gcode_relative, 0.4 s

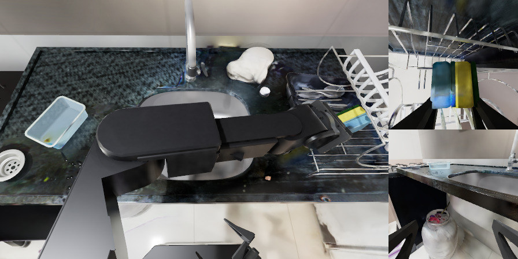R 227 -2 -8, 71 70 1, 70 -71 0, 99. L 467 -294 123, 29 -78 -55, 94 35 -1, 42. Camera 235 54 553, 46 -2 -89, -1 -100 1

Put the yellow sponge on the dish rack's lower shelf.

T2 G91 G1 X0.8 Y-8.2 Z-30.3 A0.1 B0.1 C0.0 S39.7
